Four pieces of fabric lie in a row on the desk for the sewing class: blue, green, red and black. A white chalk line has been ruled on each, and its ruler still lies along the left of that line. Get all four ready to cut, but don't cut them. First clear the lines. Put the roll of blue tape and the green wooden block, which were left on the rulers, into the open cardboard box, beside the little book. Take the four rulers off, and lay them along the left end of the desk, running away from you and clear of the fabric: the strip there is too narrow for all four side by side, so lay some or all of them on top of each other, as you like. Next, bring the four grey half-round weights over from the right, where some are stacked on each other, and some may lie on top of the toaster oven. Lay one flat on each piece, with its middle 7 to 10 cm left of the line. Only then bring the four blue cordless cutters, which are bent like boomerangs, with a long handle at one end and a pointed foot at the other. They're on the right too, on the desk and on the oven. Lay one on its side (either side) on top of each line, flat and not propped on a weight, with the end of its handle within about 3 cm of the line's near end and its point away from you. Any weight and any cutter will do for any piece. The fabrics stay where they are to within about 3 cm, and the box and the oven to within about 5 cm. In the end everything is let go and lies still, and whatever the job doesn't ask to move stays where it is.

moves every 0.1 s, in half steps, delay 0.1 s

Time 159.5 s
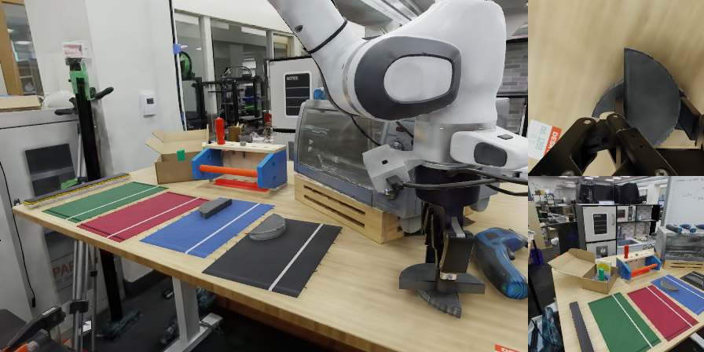C516 R558574355500600500521500598049e461442342

R498498499500500500460
R498498499500500500460
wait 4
R498482499
R498464499
R490438502500496500490
R481412501500494500490
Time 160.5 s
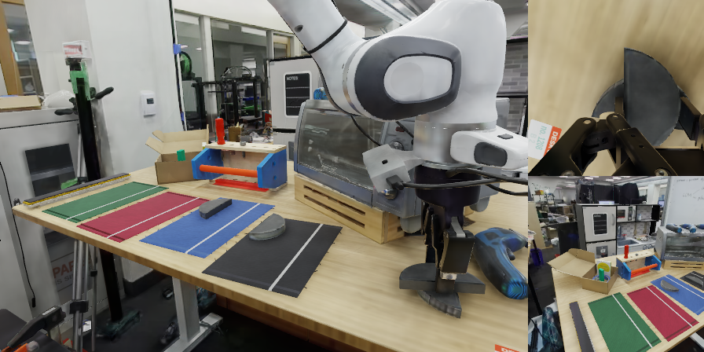C516 R558574355501600500521500598049e460441341

R453408503499490502490
R426414504501488503490
R401438509500488504490
R388460511500488504490
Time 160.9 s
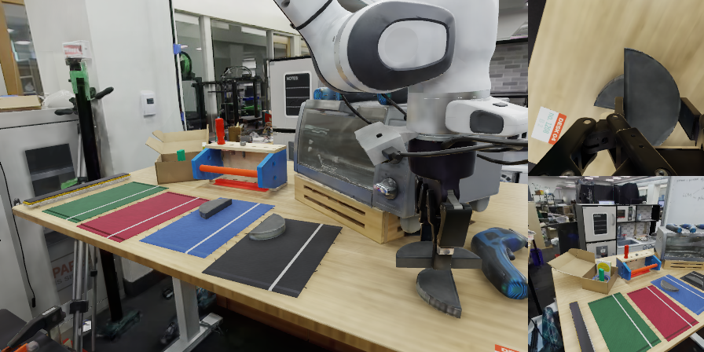C516 R554565356502600500515499599049e455436338

R388474520498488504490
R395480528497488501490
R405482538499488497490
R413482545499488497490
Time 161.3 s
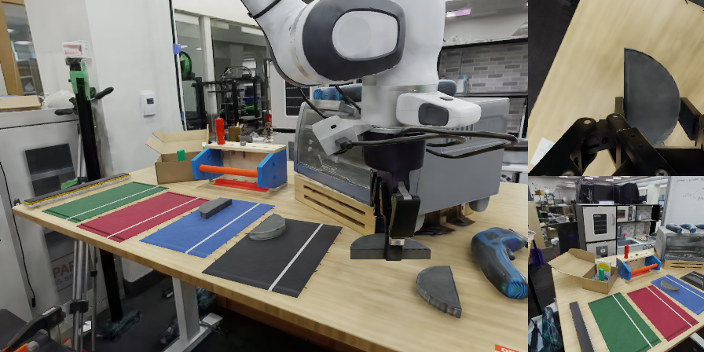C516 R539564359498600500507500600049e447430333

R418480549500488496490
R423480552502488496490
R425480558502488496490
R426480559502488496490
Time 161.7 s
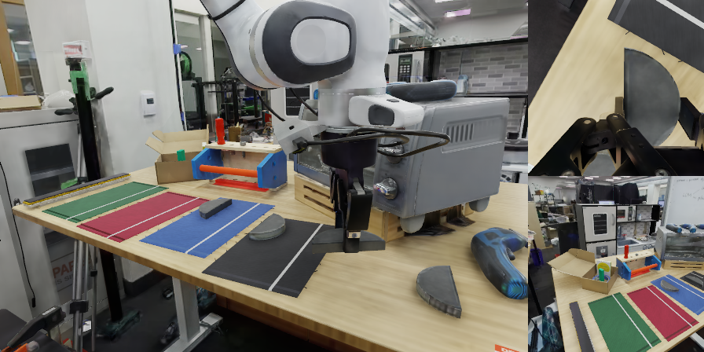C516 R526564367498600499498501600049e441427331

R427480561500486496490
R429480562500486496490
R431480563502486496490
R433482564501486498490
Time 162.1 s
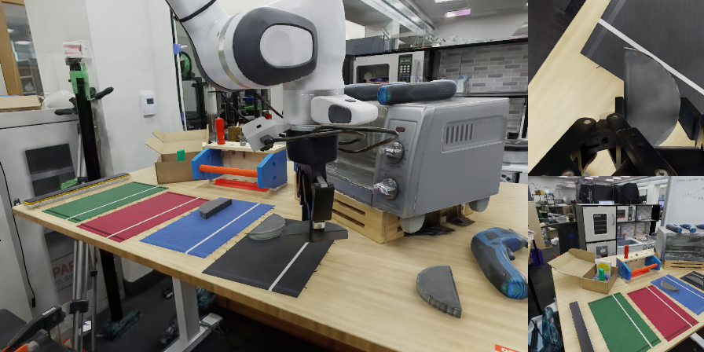C516 R515564376498600499488500599049e437425329

R433482562501486498490
R435482563500484496490
R435482563500484496490
R435482563500484496490
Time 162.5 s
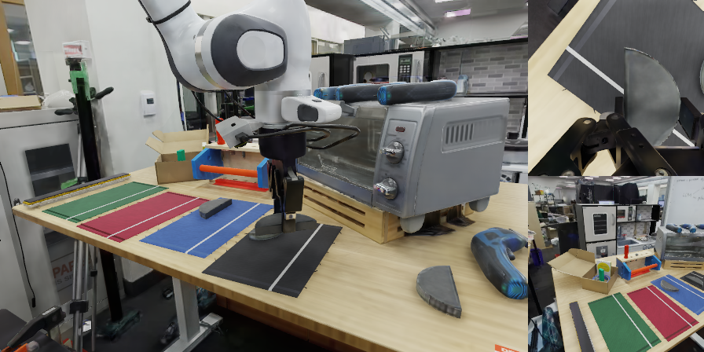C516 R504564386498600499478500598049e434424329

R435482563502484496490
R435482563502484496490
R437482564500484496490
R437482564500486496490
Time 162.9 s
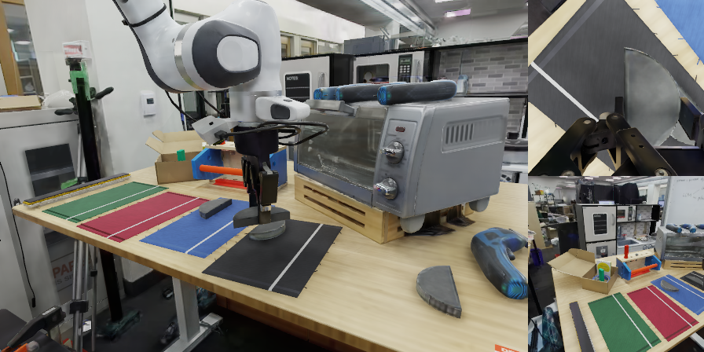C516 R493564395498600499467500595049e431424330

R437482564500486496490
R438482567500484496490
R440482568500484496490
R443482570500484496490
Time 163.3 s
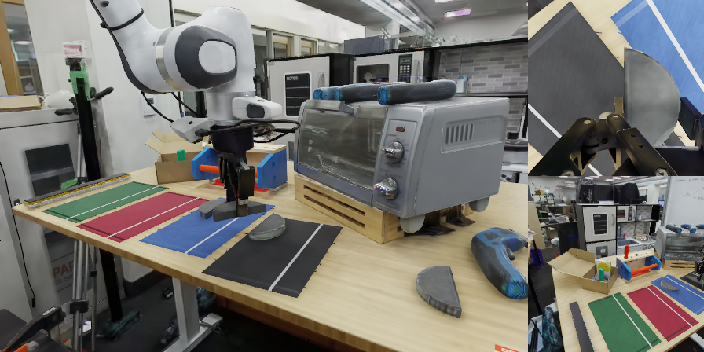C516 R482564404498600499458500591049e429424332

R444482572500484496490
R447482576500484496490
R447484576500484496490
R446488578497486496490
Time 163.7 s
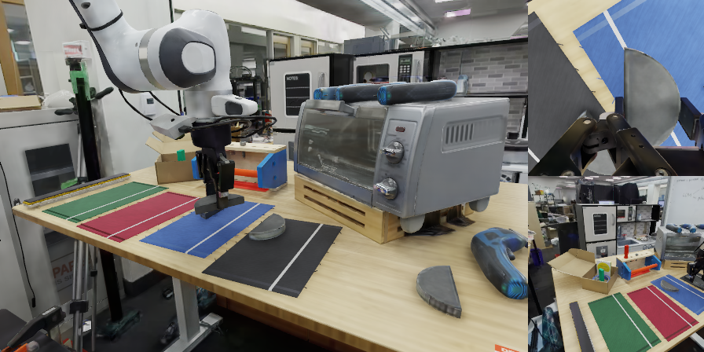C516 R471563413498600501448499585049e427424333

R446492578497486496490
R446494578497486496490
R446494578495486497490
R445494579495486497490
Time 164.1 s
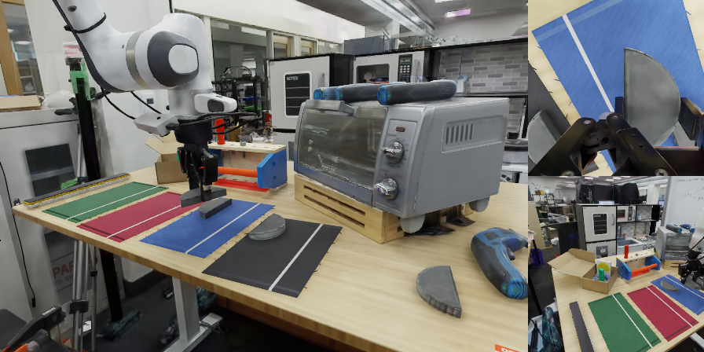C516 R461562423499600502439498579049e425425337

R443494579495486497490
R443494579495486497490
R441494578495488497490
R441494578495488497490
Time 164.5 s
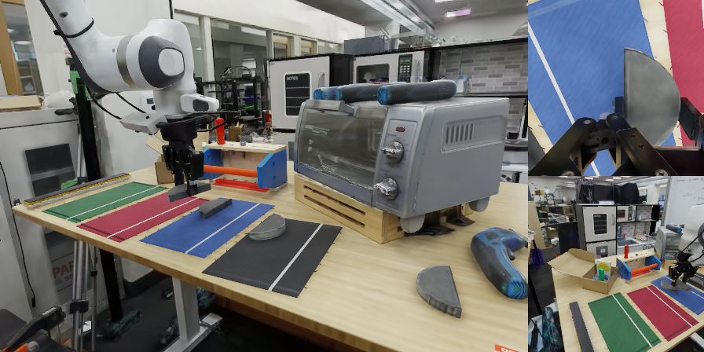C516 R451563433499600502432497573049e423427341

R441492578495488497490
R441494578495488497490
R441494578493490496490
R441496578494490495490
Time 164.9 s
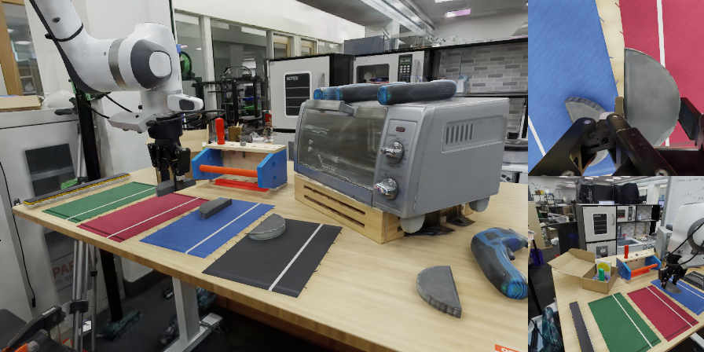C516 R441562443498600502425497567049e421429347

R442500580494490495490
R442506580496490495490
R443514579496490495490
R448522574494492495490
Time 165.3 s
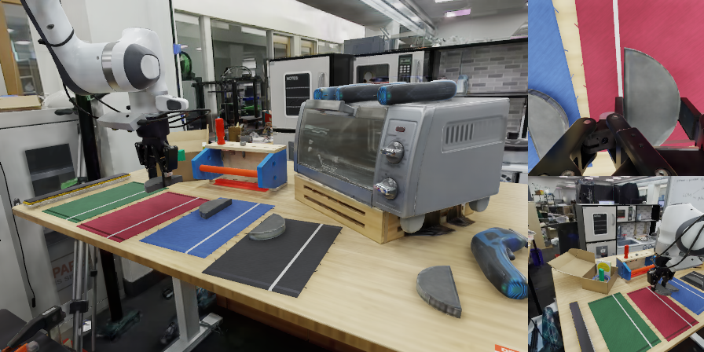C516 R432563451498600502421497561049e419432352

R464518556494496495490
R476526546494498495490
R485530537494498495490
R488532532496498495490
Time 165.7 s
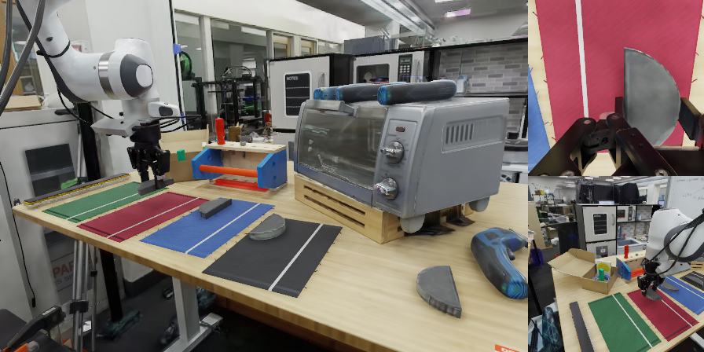C516 R423567459498600502417497556049e417437359

R491526529496500495490
R493524526
R499520524
R500518521
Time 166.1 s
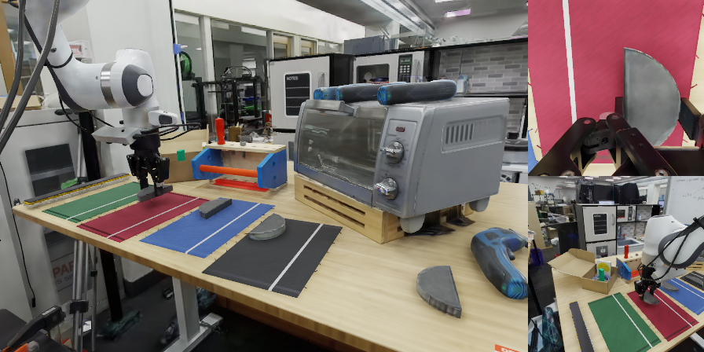C516 R422572461498600500417498555049e417440363

R500516521
R501512519
R501510519
R501510519
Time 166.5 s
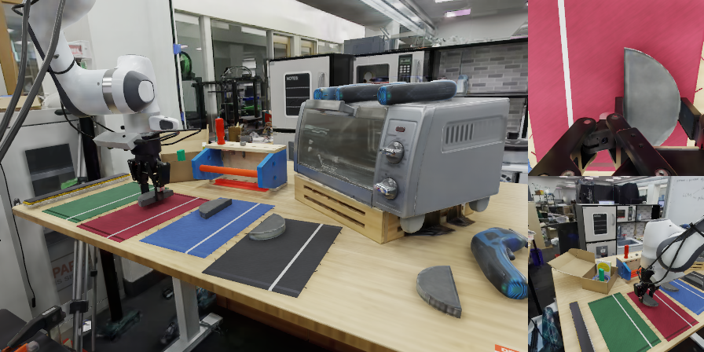C516 R422576461498600500417499555049e417442365

R501508519
R501508519
R501504519
R501500519
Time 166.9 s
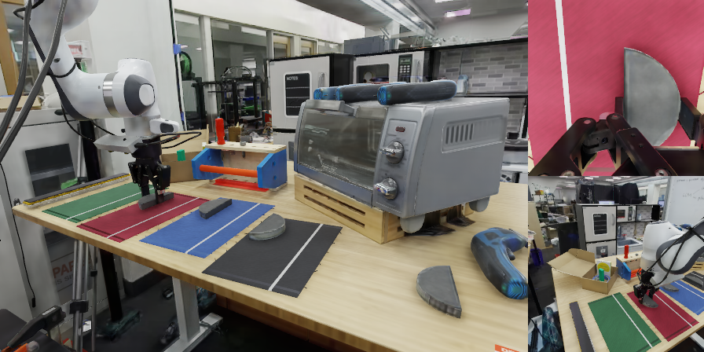C516 R422577461498600500417499555049e417443365

R501496519
R501496519
R501496516
R500500509
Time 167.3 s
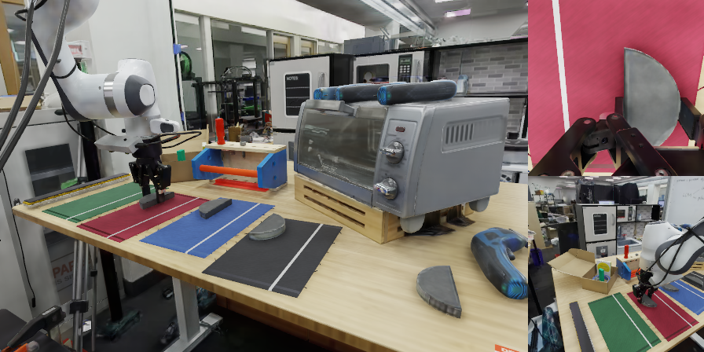C516 R422577463499600500417499555049e417443366

hold
hold
R503500495
R503498495
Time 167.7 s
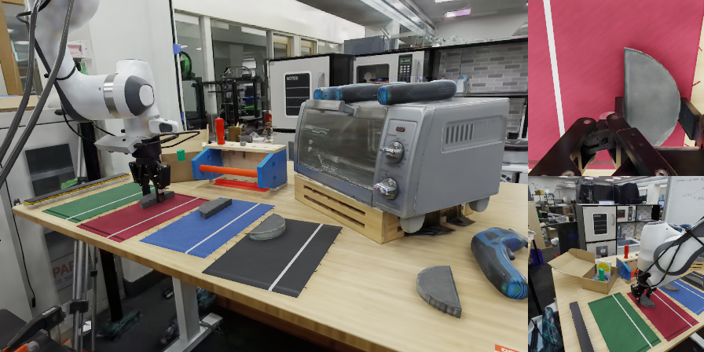C516 R421578464500600501417500556049e417444367

R503496495
R502496496
R502496496
R501496498
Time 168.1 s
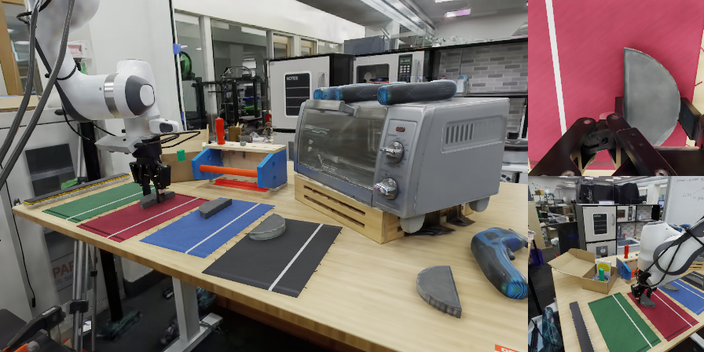C516 R422578464500600500417500556049e417444367

hold
hold
R499498497500498500518
R499498497500498500518
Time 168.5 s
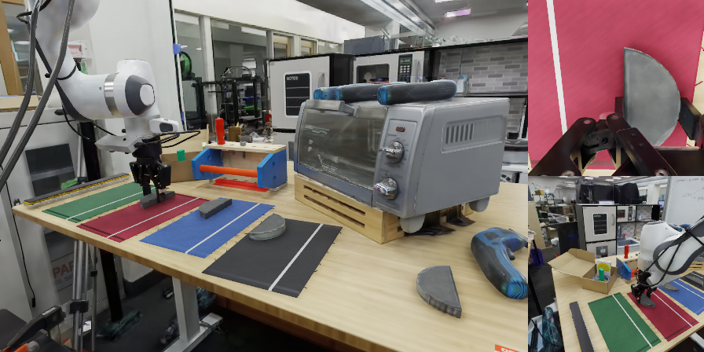C516 R422577464500600500417500556049e417444367

R499498497500498500518
R500500496500498500511
R500506491
R500510491
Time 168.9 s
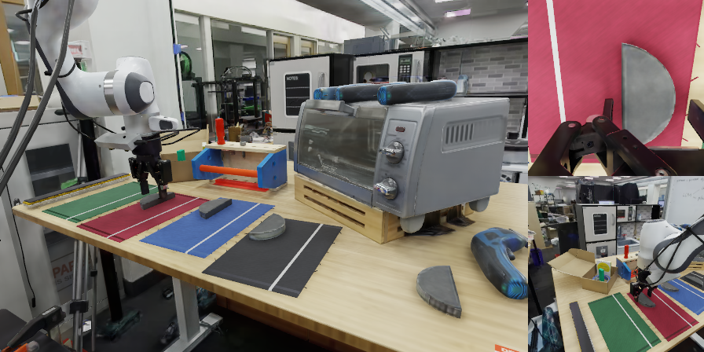C516 R422576465500600501417500556067e417444366

R500510491
R499510493
R501508494
R501506498
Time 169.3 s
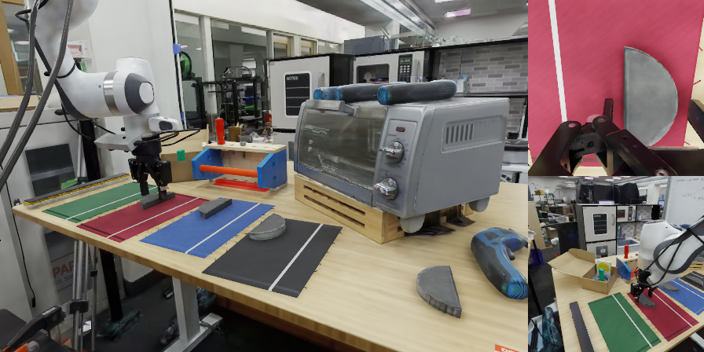C516 R422577464501600500417501556067e417444366

hold
hold
R501472503
R503444504
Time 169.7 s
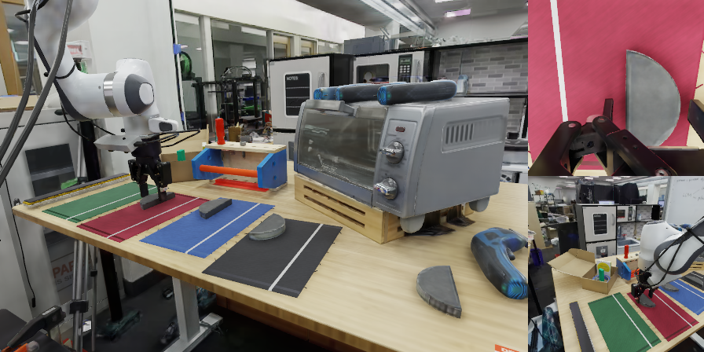C516 R422577463501600499417501555067e417443366

R515424488
R528414472
R543426448
R554442431497498501500
